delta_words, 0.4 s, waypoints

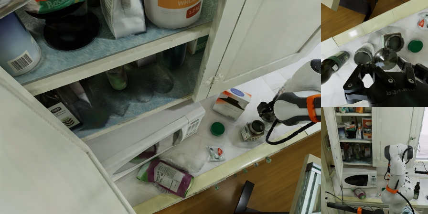R 462 846 381, 0 100 2, -100 1 -3, 68. Camera 1006, 0 90 44, 100 0 0

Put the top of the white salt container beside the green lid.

R left 119 down 20 near 62 cw 6 close 40
